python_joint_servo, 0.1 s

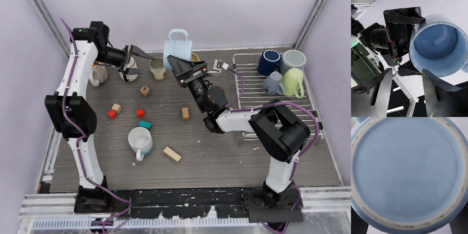R joints 41 105 52 77 14 71, 390 29 319, 82 41 39, 44 -4 -90, 89. L joints -5 119 123 -84 63 -64, 381 109 319, 1 -90 -44, 79 -26 55, 42. Camera -178 0 942, 50 3 -87, -1 -100 -5
right.servo_j([0.715, 1.829, 0.905, 1.338, 0.239, 1.231])
right.gripper.move(0.089)
left.servo_j([-0.083, 2.079, 2.152, -1.459, 1.100, -1.111])
left.gripper.move(0.042)

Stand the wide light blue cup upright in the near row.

right.gripper.move(0.049)
left.servo_j([-0.134, 2.018, 2.035, -1.271, 1.077, -1.254])
